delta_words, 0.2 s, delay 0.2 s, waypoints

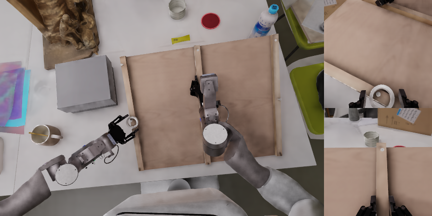R 74 695 291, -9 40 91, 100 1 10, 20. L -186 719 130, 64 46 62, 55 30 -78, 56. Camera 851, -9 96 25, 100 9 0

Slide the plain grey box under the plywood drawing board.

R right 0 tipaway 0 close 20 L left 66 up 35 away 12 cw 1 tipleft 5 open 14
